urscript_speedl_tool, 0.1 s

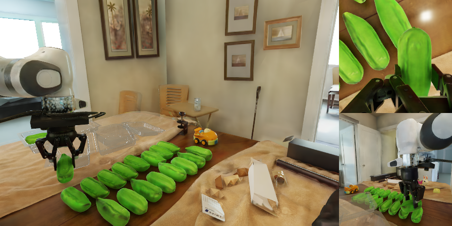R -330 326 595, -2 100 -8, -91 -5 -40, 46. Camera 435, 0 27 96, 100 2 0

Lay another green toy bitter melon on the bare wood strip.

speedl(in_tool([0.144, -0.023, 0.021, 0.09, 0.11, -0.38]), a=5)
rq_move(235)
